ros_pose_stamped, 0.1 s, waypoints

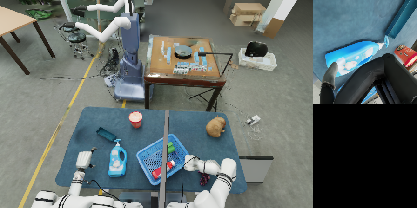R 277 -378 76, -3 13 -99, 33 -93 -13, 6, tips 4 98 114, -12 105 150, -15 76 85, -31 80 76, -49 80 72. L 322 414 172, 42 -37 -82, 89 1 45, 96, tips 7 64 141, 20 153 141, 24 82 98, 35 81 74, 51 81 66. Camera -63 19 1266, 62 -1 -79, 1 -100 3
right_pose: {position: {x: 0.2767, y: -0.3784, z: 0.0765}, orientation: {x: -0.983, y: -0.170, z: 0.001, w: 0.068}}
right_gripper: {position: 0.0064}
right_thumb: {thumb_x: 0.0041, thumb_y: 0.0977, thumb_z: 0.1136}
right_index: {index_x: -0.0116, index_y: 0.1054, index_z: 0.1501}
right_middle: {middle_x: -0.0147, middle_y: 0.0764, middle_z: 0.0854}
right_ring: {ring_x: -0.0308, ring_y: 0.0803, ring_z: 0.0759}
right_little: {little_x: -0.0486, little_y: 0.0802, little_z: 0.0717}
left_pose: {position: {x: 0.3220, y: 0.4145, z: 0.1720}, orientation: {x: 0.702, y: 0.648, z: 0.030, w: 0.294}}
left_gripper: {position: 0.0960}
left_thumb: {thumb_x: 0.0071, thumb_y: 0.0644, thumb_z: 0.1412}
left_index: {index_x: 0.0201, index_y: 0.1530, index_z: 0.1414}
left_middle: {middle_x: 0.0237, middle_y: 0.0824, middle_z: 0.0985}
left_ring: {ring_x: 0.0345, ring_y: 0.0808, ring_z: 0.0744}
left_little: {little_x: 0.0509, little_y: 0.0812, little_z: 0.0661}

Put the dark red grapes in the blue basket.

right_pose: {position: {x: 0.2825, y: -0.3702, z: 0.0781}, orientation: {x: -0.987, y: -0.152, z: -0.009, w: 0.047}}
right_gripper: {position: 0.0574}
right_thumb: {thumb_x: 0.0012, thumb_y: 0.0882, thumb_z: 0.1295}
right_index: {index_x: -0.0120, index_y: 0.1243, index_z: 0.1560}
